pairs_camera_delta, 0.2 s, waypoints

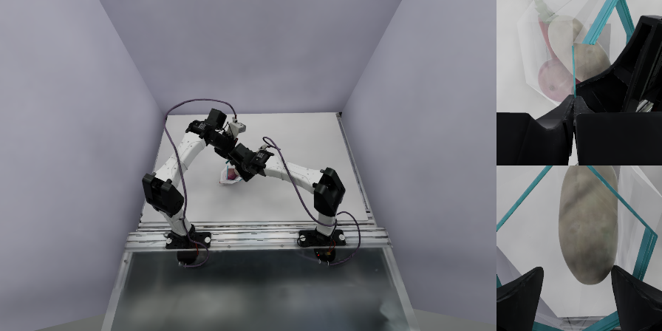R -47 17 912, -20 -4 98, 61 77 15, 65. L -77 -39 878, 49 24 84, 69 48 -54, 1. Camera 951, -2 -50 -87

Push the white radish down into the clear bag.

R: position x=+6 y=+5 z=+15 rotation rx=-1.0 ry=+2.0 rz=-1.1 grip=+3 | L: position x=+0 y=+1 z=+3 rotation rx=-0.2 ry=-0.4 rz=+0.3 grip=-1
